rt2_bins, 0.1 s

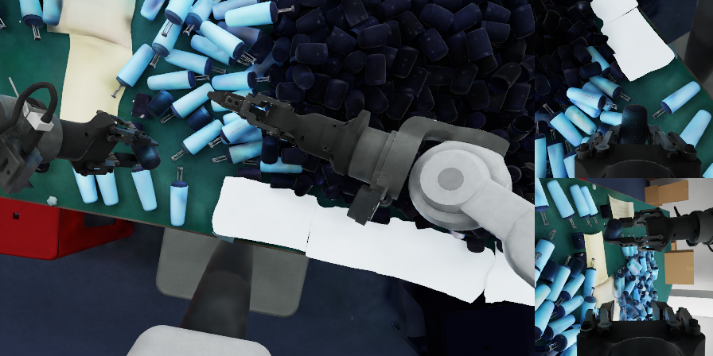R 409 40 254, 15 91 -39, 9 38 92, 54. L 313 161 171, -5 -42 -91, -86 48 -18, 35. Camera 370 -25 721, -11 -3 -99, 20 -98 1

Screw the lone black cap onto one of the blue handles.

0 115 144 127 128 124 144 103 131 135 135 140 130 163 255
